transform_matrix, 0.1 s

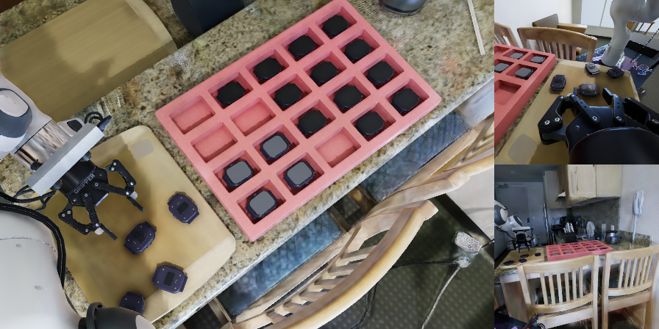R 491 183 60, -54 -64 -54, -77 63 2, 65. Camera 308 -38 848, 35 0 -94, 0 -100 0
matrix: -0.328 -0.772 -0.544 0.491 -0.431 0.635 -0.642 0.183 0.841 0.024 -0.541 0.060; gripper: 0.065

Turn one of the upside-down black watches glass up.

matrix: -0.308 -0.773 -0.555 0.491 -0.385 0.635 -0.670 0.188 0.870 0.008 -0.493 0.065
